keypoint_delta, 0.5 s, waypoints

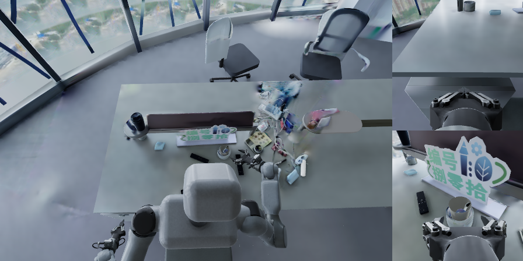R 277 1314 548, -55 60 58, 73 0 68, 89. L -503 1450 117, -1 65 76, 100 0 2, 0. Camera 1701, 0 87 49, 100 0 0

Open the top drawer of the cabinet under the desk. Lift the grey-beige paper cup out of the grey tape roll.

R487506515500501496496499500 L494534506500500500500500500
